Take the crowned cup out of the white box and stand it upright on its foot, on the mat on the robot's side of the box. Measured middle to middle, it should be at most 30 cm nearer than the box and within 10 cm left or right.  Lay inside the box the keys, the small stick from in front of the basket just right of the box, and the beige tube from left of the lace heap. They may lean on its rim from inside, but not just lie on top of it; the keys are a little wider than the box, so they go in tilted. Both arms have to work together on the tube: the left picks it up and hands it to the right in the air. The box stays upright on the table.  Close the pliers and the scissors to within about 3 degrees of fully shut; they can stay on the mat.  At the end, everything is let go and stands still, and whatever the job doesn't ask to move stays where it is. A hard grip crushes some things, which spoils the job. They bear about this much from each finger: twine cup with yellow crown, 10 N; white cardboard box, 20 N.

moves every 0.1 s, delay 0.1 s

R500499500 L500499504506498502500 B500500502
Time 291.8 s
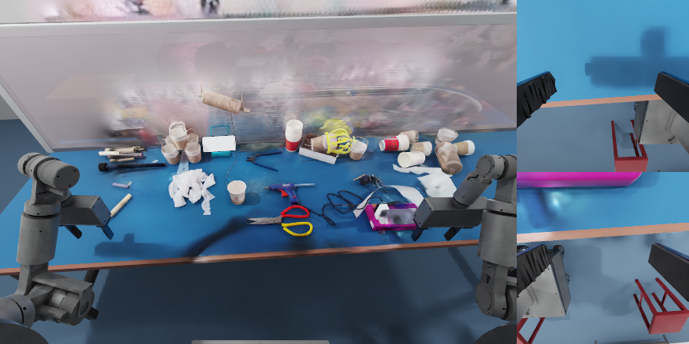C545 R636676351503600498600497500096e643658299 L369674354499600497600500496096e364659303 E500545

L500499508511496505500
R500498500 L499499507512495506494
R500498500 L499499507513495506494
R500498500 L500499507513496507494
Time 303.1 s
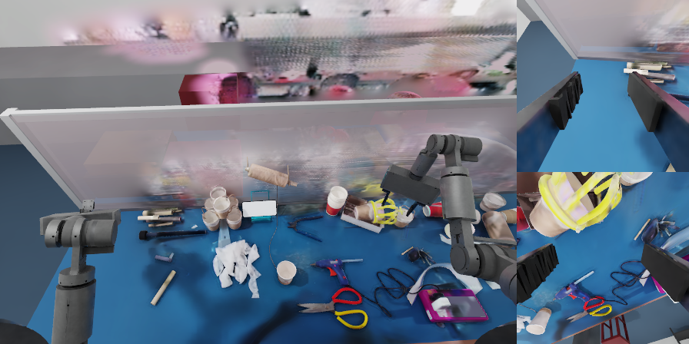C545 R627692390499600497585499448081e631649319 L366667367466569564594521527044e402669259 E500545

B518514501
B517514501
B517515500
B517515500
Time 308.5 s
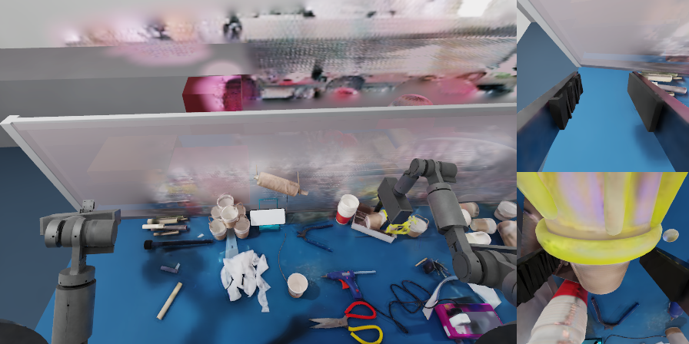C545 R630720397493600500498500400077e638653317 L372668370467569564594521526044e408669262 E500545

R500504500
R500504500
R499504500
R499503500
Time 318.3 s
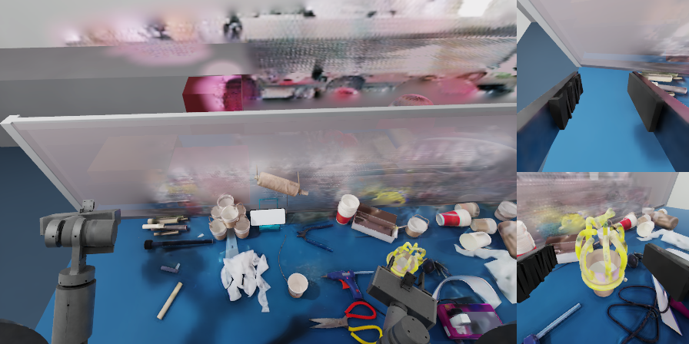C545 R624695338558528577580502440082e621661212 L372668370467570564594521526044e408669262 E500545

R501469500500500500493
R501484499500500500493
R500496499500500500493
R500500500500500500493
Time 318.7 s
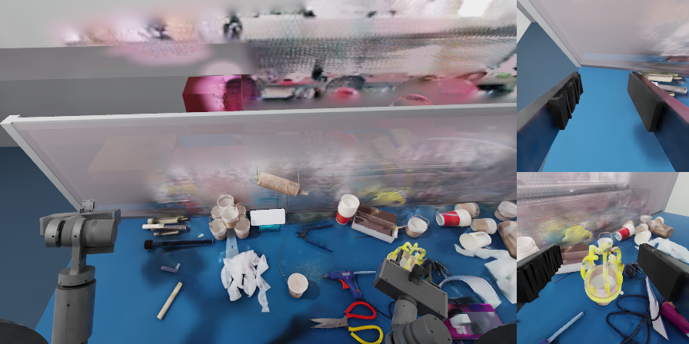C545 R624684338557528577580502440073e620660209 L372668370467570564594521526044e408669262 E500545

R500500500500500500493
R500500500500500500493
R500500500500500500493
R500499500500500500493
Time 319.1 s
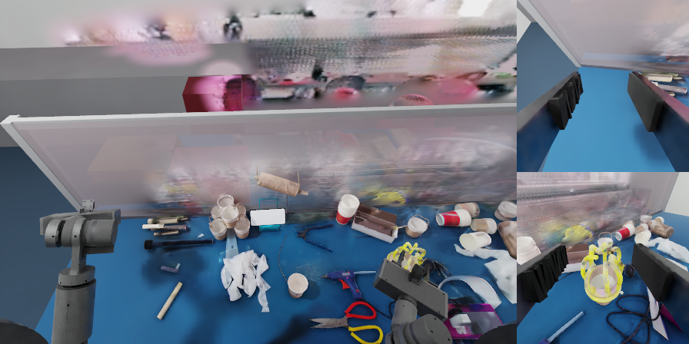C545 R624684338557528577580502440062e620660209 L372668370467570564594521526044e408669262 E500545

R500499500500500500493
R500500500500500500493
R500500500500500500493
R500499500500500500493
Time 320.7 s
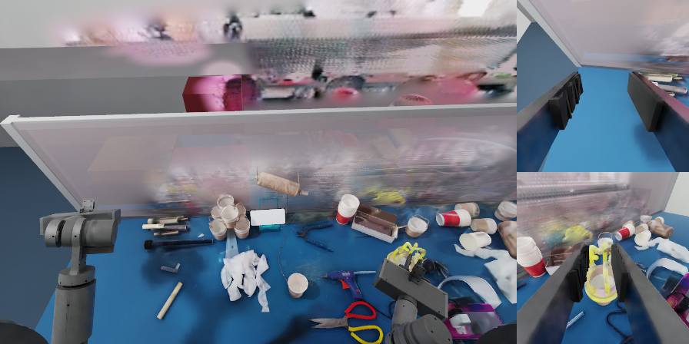C545 R624684338557528577580502440020e620660209 L372668370467570564594521526044e408669262 E500545

hold
hold
hold
hold
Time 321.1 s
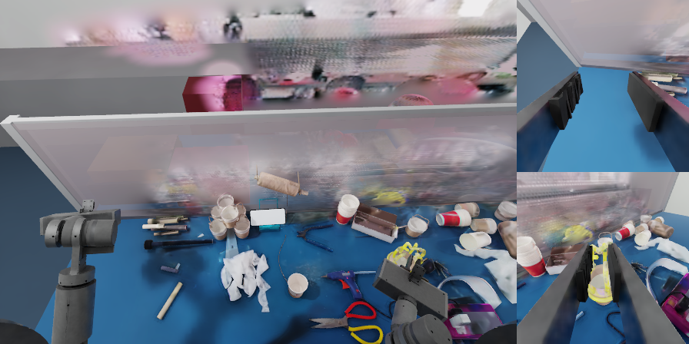C545 R624684338557528577580502440015e619660209 L372668370467570564594521526044e408669262 E500545

R498493505498501502500
R496486509497502504500
R496485510497502505500
R496486509497502505500
R498492505498501503500
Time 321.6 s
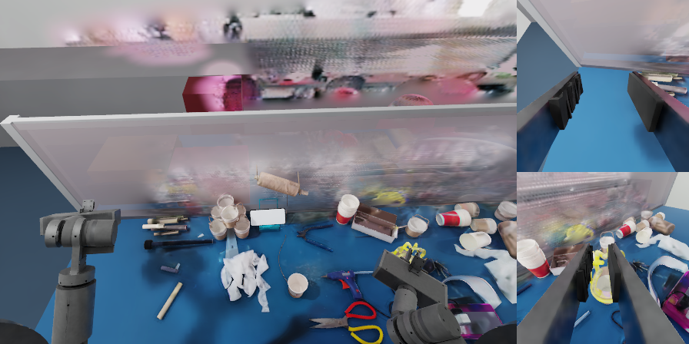C545 R622679341557534574578504438014e614660212 L372668370467570564594521526044e408669262 E500545

R499498502
hold
hold
R503500501500501499500e499500502
R513501505498503498500e497503508
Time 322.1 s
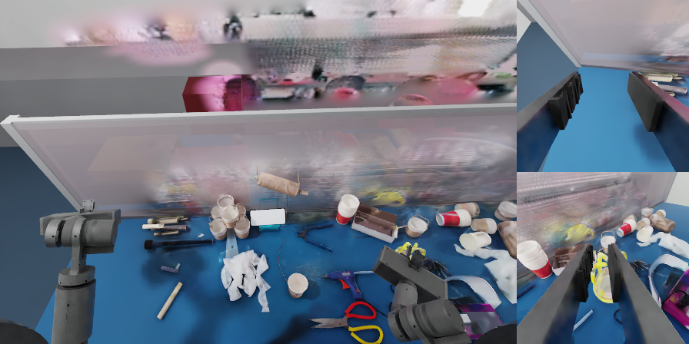C545 R622678342557536574578504437014e611661214 L372668370467570564594521526044e408669262 E500545

R526504511497506497500e494506516
R538505515496509496500e491508524
R548507516493511495500e489510531
R556509516491513496500e487510538
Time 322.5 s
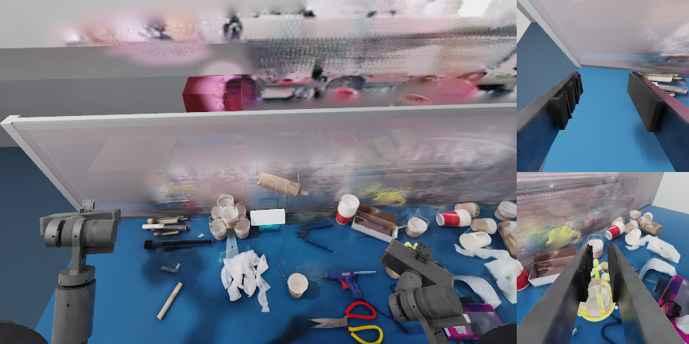C545 R633680346565537567572498431014e609663220 L372668370467570564594521526044e408669262 E500545

R561511515490515498500e486510545
R564514511489516501500e485508550
R564517506488517503500e485505554
R560521501487517507500e485502558
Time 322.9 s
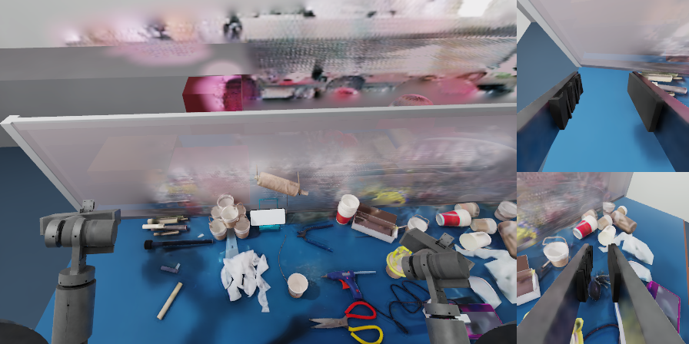C545 R658686352578543545556483419014e604667238 L372668370467570564594521526044e408669262 E500545

R553526497486516511500e486499561
R543531493487515515500e486494562
R530536492488513518500e487490561
R516539493489510521500e489486560
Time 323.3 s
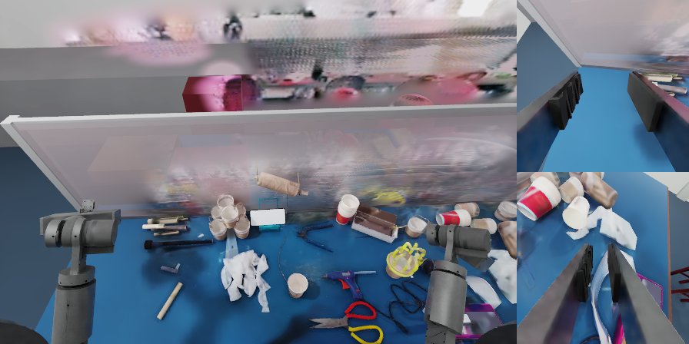C545 R683700350575565512538472412014e597666267 L372668370467569564594521526044e408669262 E500545

R503540496492508524500e491483558
R490540499494506526500e493480555
R479537503496504526500e494478551
R470532509499502525500e495477546
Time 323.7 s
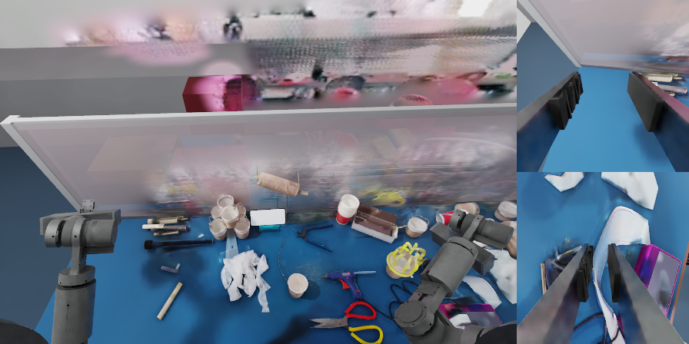C545 R682717348547588496539475412014e593659291 L372668370467569564594521526044e408669262 E500545

R464527513501500524500e497477541
R462522515502499522500e498479536
R464516516502499519500e500481530
R469510515503499516500e500484523
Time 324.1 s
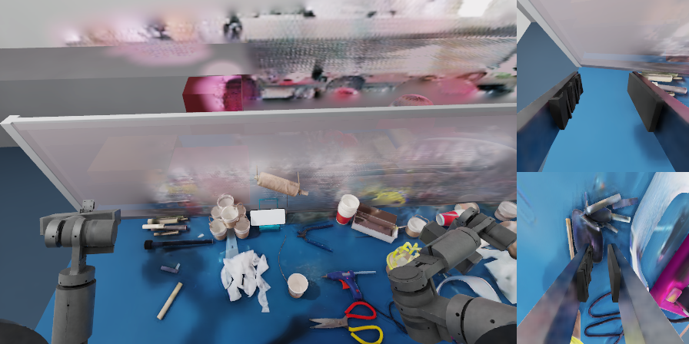C545 R670728353518598496545489412014e592651306 L372668370467569564594521526044e408669262 E500545

R477506512503499511500e500488516
R486503507502500506500e500493509
R494500503e500497504
hold
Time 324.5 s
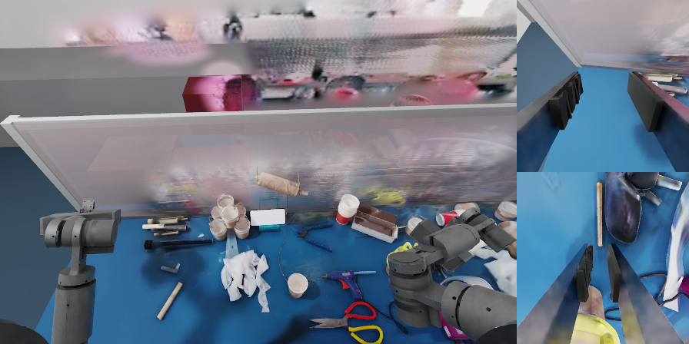C545 R660731357501600500547500412014e592646313 L372668370467569564594521526044e408669262 E500545

hold
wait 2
R501509500e503502499
R501527500e508507496
R501530499e509508495
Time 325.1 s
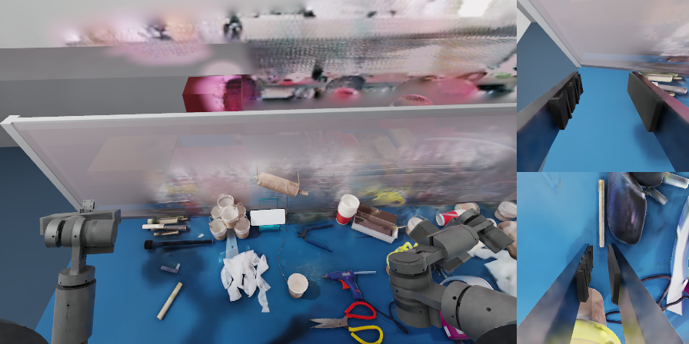C545 R660735358500600500548500412014e593647313 L372668370467569564594521526044e408669262 E500545

R501515498e505504497
R501503499
hold
hold
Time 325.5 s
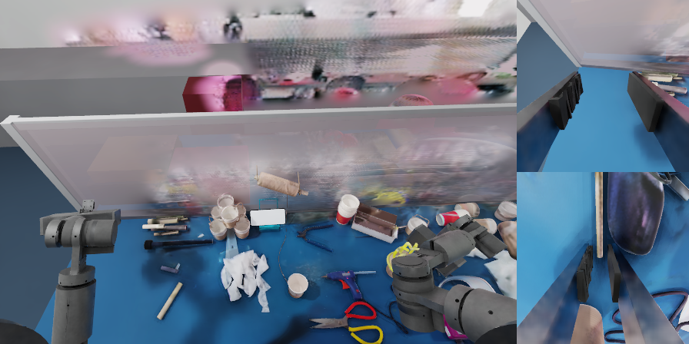C545 R660740357500600500547500412014e594649312 L372668370467569564594521526044e408669262 E500545

hold
R499499500
R498500500
R498500500499501500500
hold
R500500501
hold
R500500500
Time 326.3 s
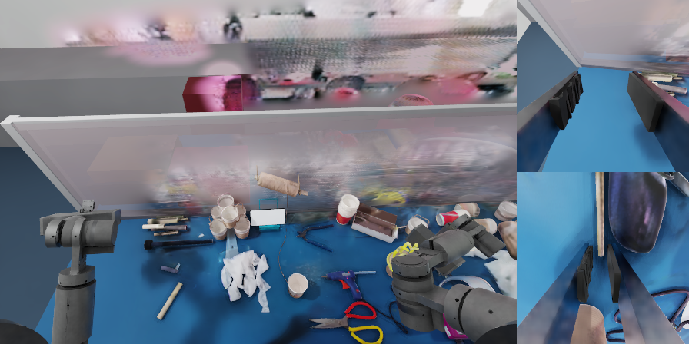C545 R659741358500600499547499411014e594648312 L372668370467569564594521526044e408669262 E500545

R500501500
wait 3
R500499500
R500498500
hold
R499500500500500500495
R499500500500500500495
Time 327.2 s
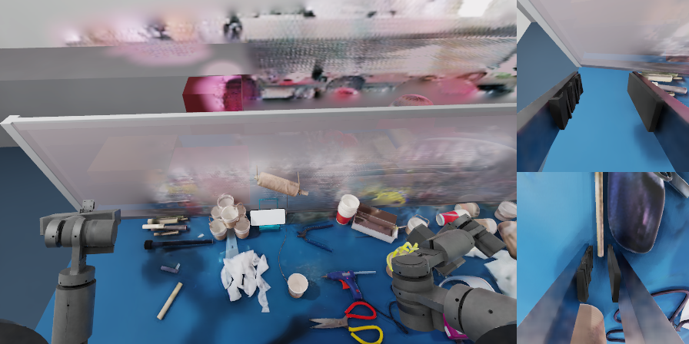C545 R659740357500600499546499411013e594648312 L372668370467569564594521526044e408669262 E500545

R500500500500500500495
R500500500500500500495
R500500500500500500495
hold
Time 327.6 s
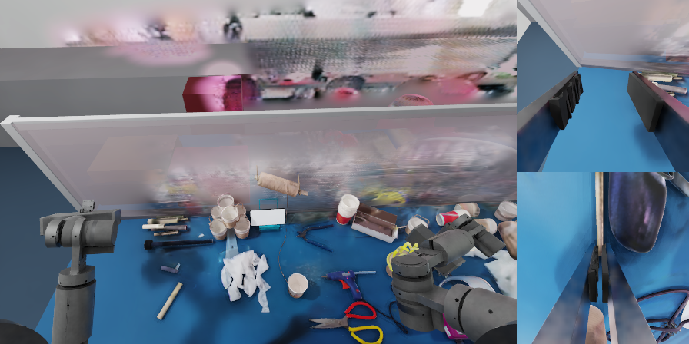C545 R659740358500600499546500411003e594648312 L372668370467569564594521526044e408669262 E500545

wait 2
R499484501500501500506
R498470502
R490461513503508500500
R483456521505515500500
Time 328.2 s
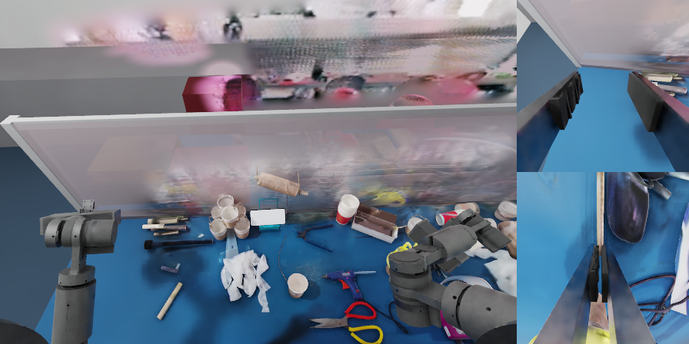C545 R658732358500600500543500410003e591645314 L372668370467569564594521526044e408669262 E500545

R483463520504513500500
R486472516503510500500
R492485508502505500500
R498496502
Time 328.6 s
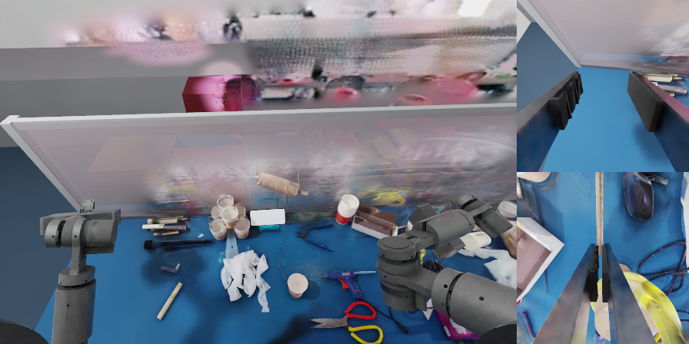C545 R652718365501600505527505404003e584638318 L372668370467570564594521526044e408669262 E500545

hold
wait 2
R500499502e501499501
R501498507501502499500e502501500
R502495514502504499500e503503499
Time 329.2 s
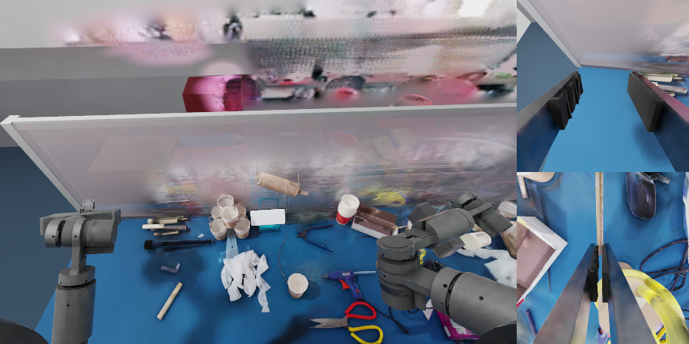C545 R652718366501600506526505404003e584637318 L372668370467570564594521526044e408669262 E500545

R502493519503506499500e505504499
R502491524505507498500e505506497
R501490528506508498500e506508496
R499489531506509498500e508509496
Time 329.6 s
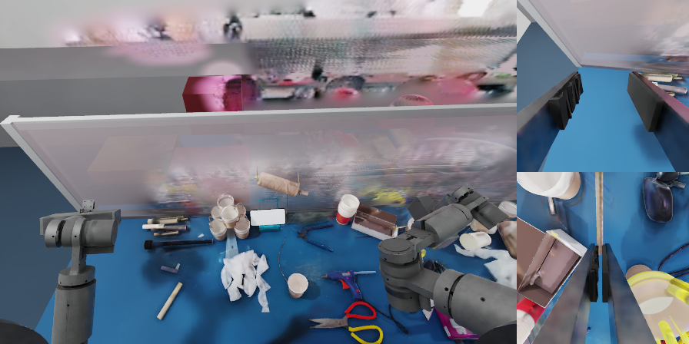C545 R653715374503599511518510402003e585639318 L372668370467569564594521526044e408669262 E500545

R496489532506509499500e510509496
R493489532506510499500e511510495
R491490531506510499500e511511494
R487492529506510500500e512511494
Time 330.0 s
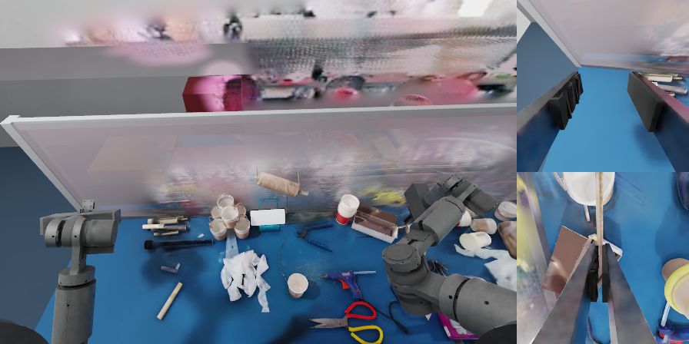C545 R650710390508598520502520402003e590644315 L372668370467569564594521526044e408669262 E500545

R484495527505510501500e513512493
R481498523504510501500e514512493
R479502519503510502500e514512492
R477506514502510502500e514511492
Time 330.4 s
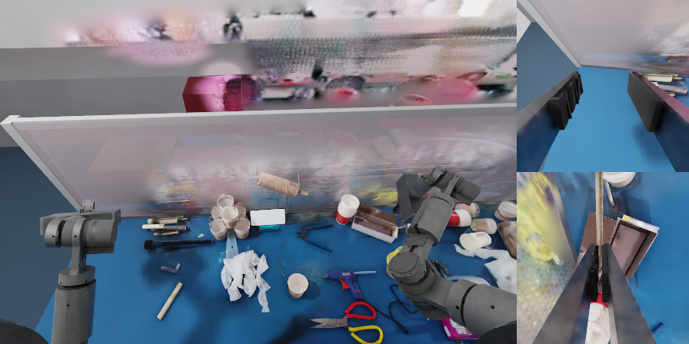C545 R642708401509596526486527405003e595649312 L372668370467569564594521526044e408669262 E500545

R477509509501510502500e513511491
R477512505501509502500e513511491
R479514501500508502500e513510491
R481516498499508502500e512509492
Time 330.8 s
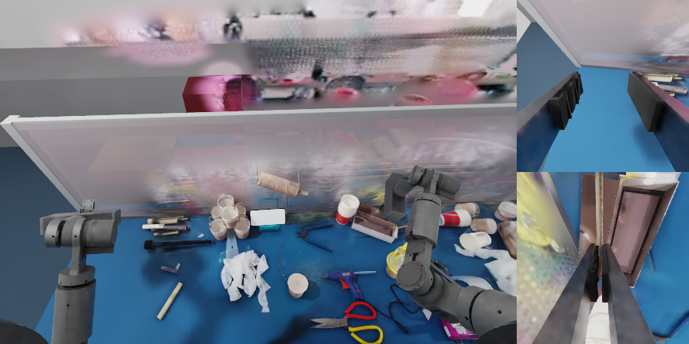C545 R632713404510596526471528409003e600654309 L372668370467569564594521526044e408669262 E500545

R483517495499508501500e511508493
R485516493498507501500e510507493
R488515493498506501500e509506495
R492513494499504500500e507505495
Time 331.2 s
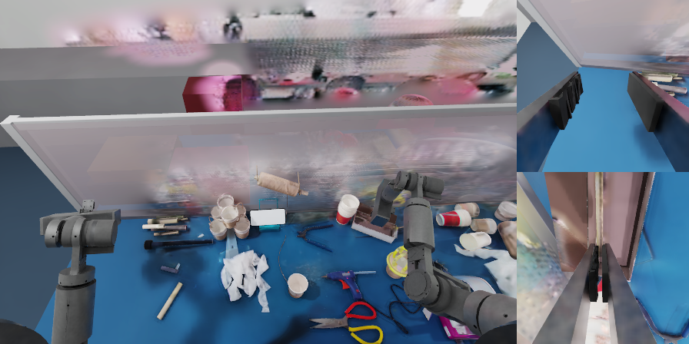C545 R624720402510597523459525412003e605657306 L372668370467569564594521526044e408669262 E500545

R494510494499503500500e505503496
R497505496e503502498
Re501500500
hold
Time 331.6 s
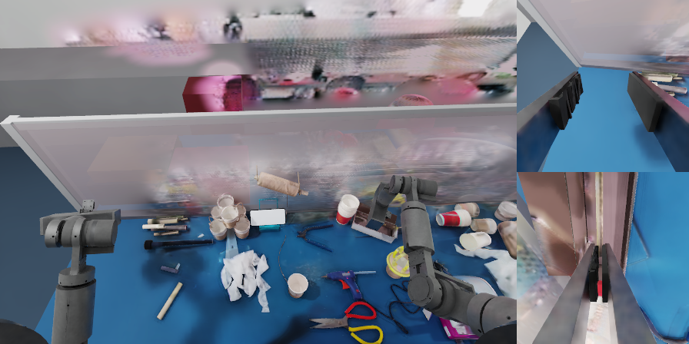C545 R622723400511597522456524413003e607659304 L372668370467569564594521526044e407669261 E500545

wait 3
L507504501500502500500e495501495
L525520502499510501500e480504480
L549544495496519501500e460506461
L569570476492525498500e444503447
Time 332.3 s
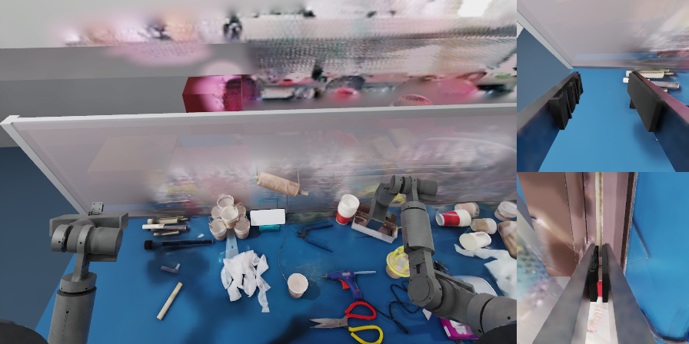C545 R622723400511597522456524413003e607659304 L377671371471569566596522520044e404670258 E500545

L580592446486528495500e436496439
L578604413481527493500e434487439
L565598392479522492500e439481445
L545578393480516493500e452480458
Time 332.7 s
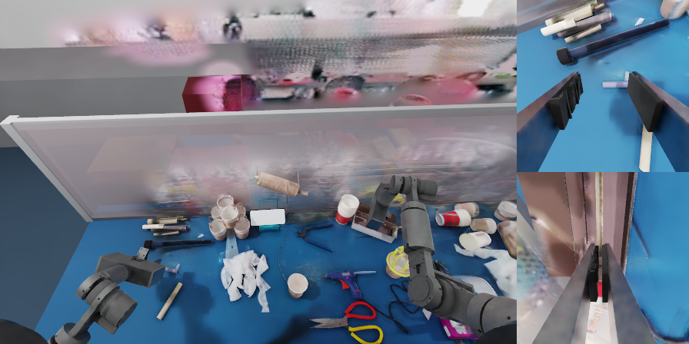C545 R622723400511597522456524413003e607659304 L414713343506584554596510474044e376668232 E500545

L523546425486509496500e471486475
L506517470494503499500e489494491
L501503495
hold
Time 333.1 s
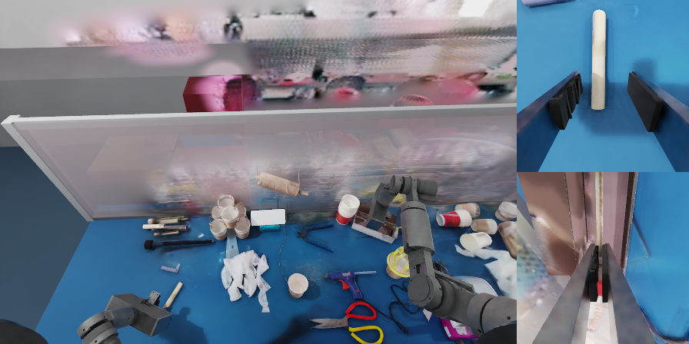C545 R622723400511597522456524413003e607659304 L423730318516591538592500462044e365663222 E500545

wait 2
R500506500 L499504500
R499512500 L497508501
R500513500 L496509501500501500500
R500513500 L496509501
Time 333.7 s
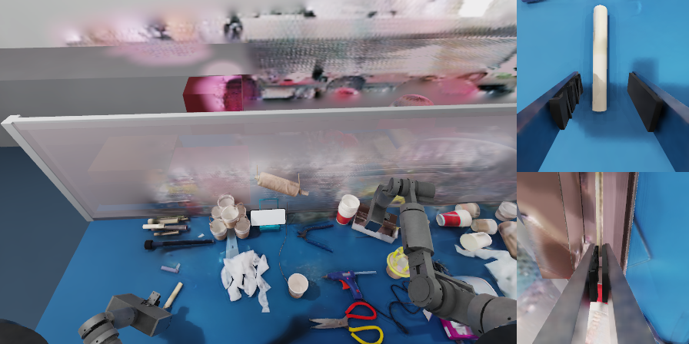C545 R622726400511597522456524413003e607659304 L423732319516591538592500461044e364663222 E500545

R500513500 L496509500
R500513500 L498509500
R500513500 L499510500
R500513499499501500500 L499510500
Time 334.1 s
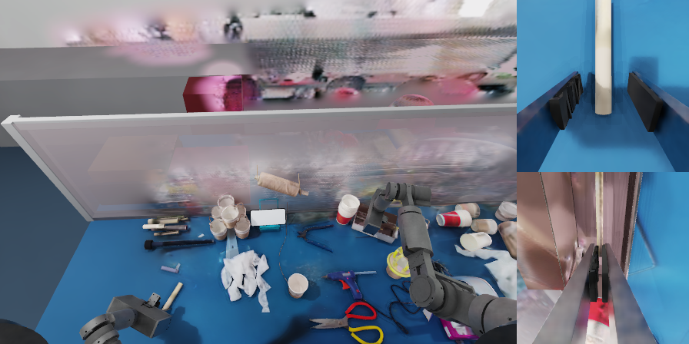C545 R622732401511597522456524413003e608659304 L421736319516591538592500461043e363663223 E500545

R500514499 L499510500
R500509500 L500507500
R500503500500500500514 L500502500500500500495
R500500500500500500511 L500500500500500500495
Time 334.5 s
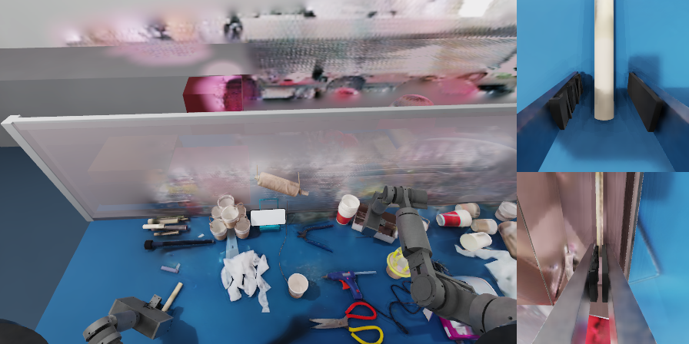C545 R622737400511597521455524414007e609659304 L421740319516591538592500461042e362663223 E500545

L500499500500500500493
L500499500500500500493
L500500500500500500493
L500500500500500500493
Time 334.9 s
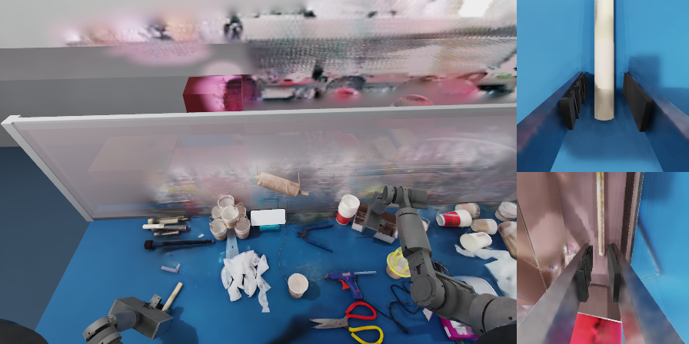C545 R622737400511597521455524414014e609659304 L421739319516591538592500461033e362663223 E500545

L500499500500500500493
L500499500500500500493
L500500500500500500493
L500500500500500500493
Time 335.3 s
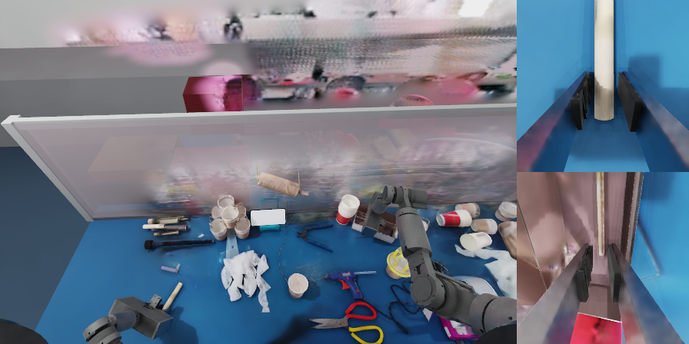C545 R622737400511597521455524414014e609659304 L421739319516591538592500461024e362663223 E500545

L500499500500500500493
L500499500500500500493
L500500500500500500493
L500500500500500500494
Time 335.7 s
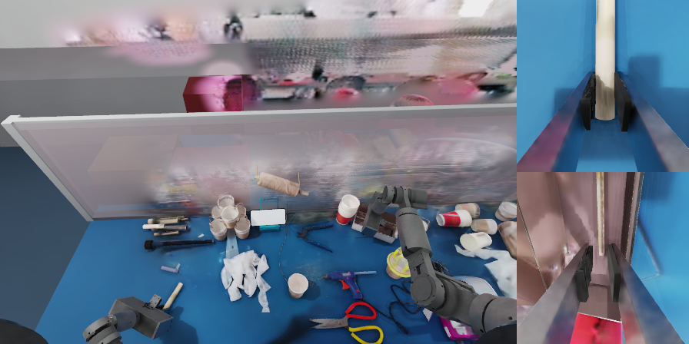C545 R622737400511597521455524414014e609659304 L421739319516591538592500461016e362663223 E500545

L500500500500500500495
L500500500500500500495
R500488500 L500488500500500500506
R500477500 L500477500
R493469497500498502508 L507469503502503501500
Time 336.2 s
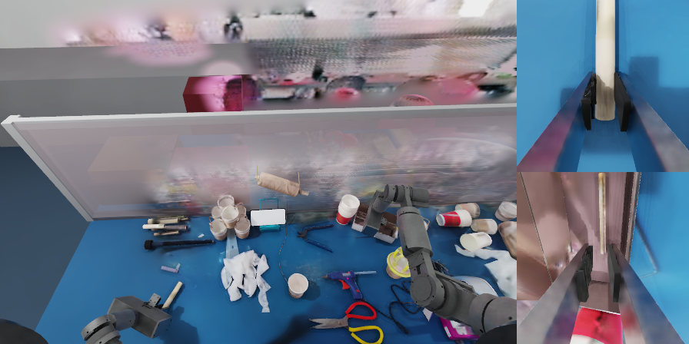C545 R622734400511597521455523414014e608659304 L421736319516591538592500461016e363663223 E500545

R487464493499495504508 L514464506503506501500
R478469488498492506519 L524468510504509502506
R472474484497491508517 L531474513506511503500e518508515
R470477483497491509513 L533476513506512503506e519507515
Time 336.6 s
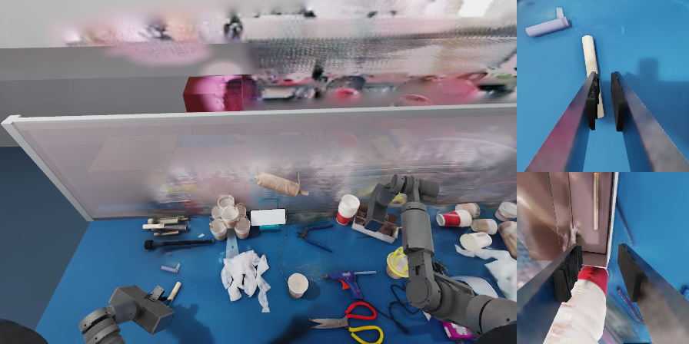C545 R615720396502598518461518409036e605659303 L428723322517590541587505451011e365665226 E500545

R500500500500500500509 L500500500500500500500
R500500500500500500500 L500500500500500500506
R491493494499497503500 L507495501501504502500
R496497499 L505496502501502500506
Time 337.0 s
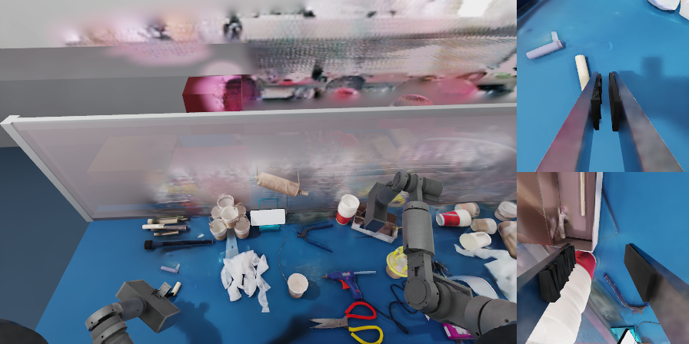C545 R611717393496599517465514407047e604659302 L433720323518589542584508446007e368666228 E500545

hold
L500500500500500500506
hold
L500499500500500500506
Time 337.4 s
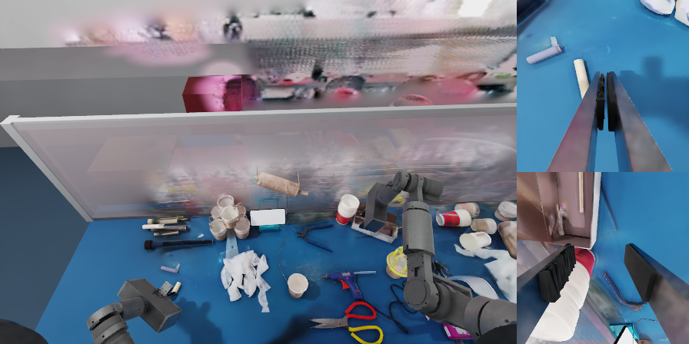C545 R610717393496598517465514407047e604659302 L434720324519589542583509445003e369666229 E500545

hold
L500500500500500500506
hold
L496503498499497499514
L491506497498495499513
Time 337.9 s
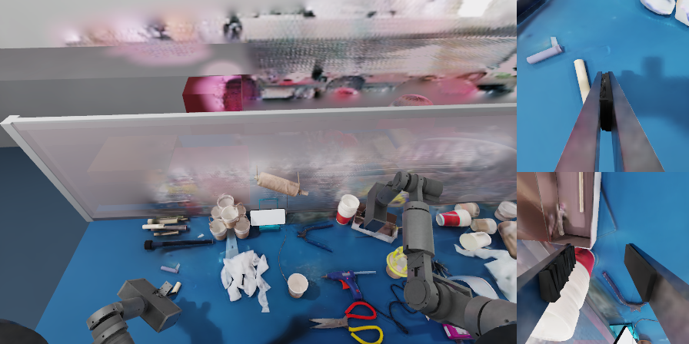C545 R610717393496598517465514407047e604659302 L433720323519589542584508446005e368666229 E500545

L490508496498495499500
L492506497499496499500
L493506497499496499518
L493506497498496499518
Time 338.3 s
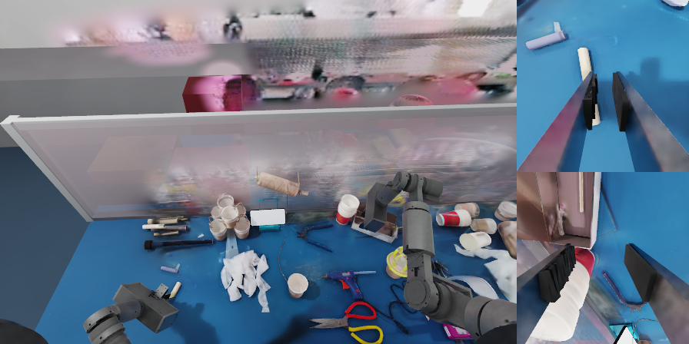C545 R610717393496598517466514407047e604659302 L430723322517589542587506452021e368665226 E500545

L492505496498496499505
L493505497499496499500e504497491
L494505497499496499500e505497491
L495504497499497500500
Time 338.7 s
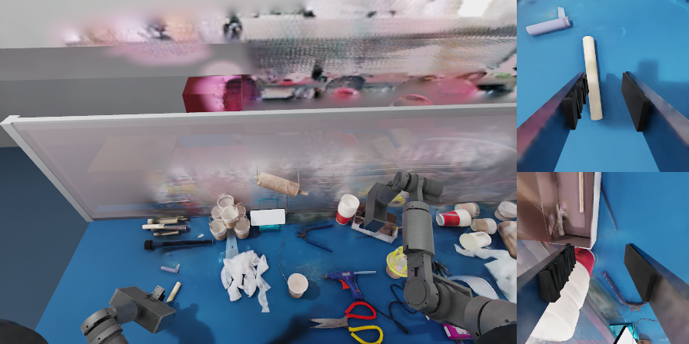C545 R610717393496598517466514407047e604659302 L427725321516590541590503457032e368664223 E500545

L495503498499498500500
L496503498499498499500
L496503499499497499500
L497503499
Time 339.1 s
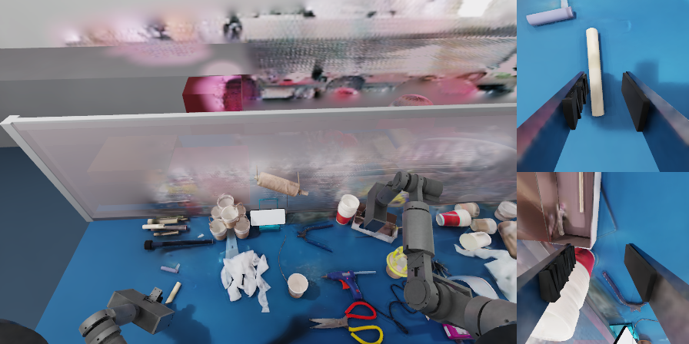C545 R610717393496598517466514407047e604659302 L425726320515590540592502460032e368664222 E500545

L497502499500499500511
L497502498500498500511
L497502498
L498502499499499499500
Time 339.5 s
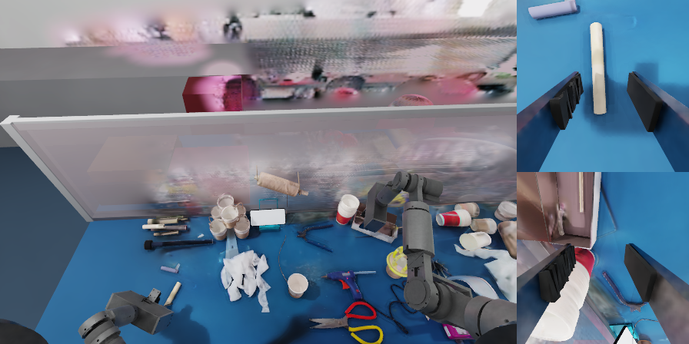C545 R610717393496598517466514407047e604659302 L424727320514590540593502462043e369663221 E500545

L498501499
L497501500500499500500e505499496
L497501499e506499495
L499501499499498500500
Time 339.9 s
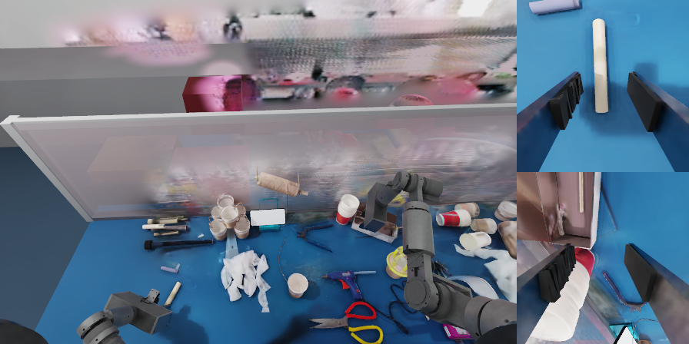C545 R610717393496598517466514407047e604659302 L423728320515591540593501463043e369663220 E500545

L499501499
L498501500
L498502499
L498501499500499499500
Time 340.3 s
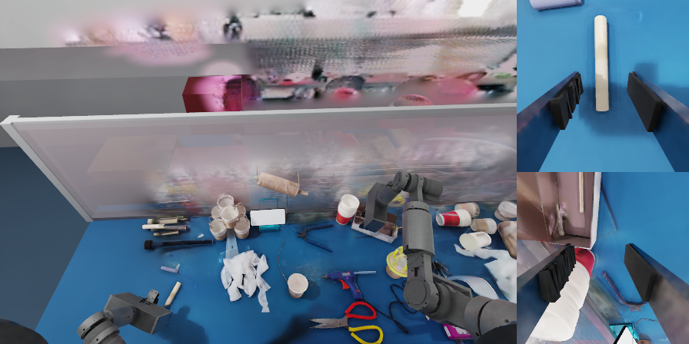C545 R610717393496598517466514407047e604659302 L422729319514591539594501465043e370663219 E500545

L498501499
L498501499499498500500
L498501499
L499501500
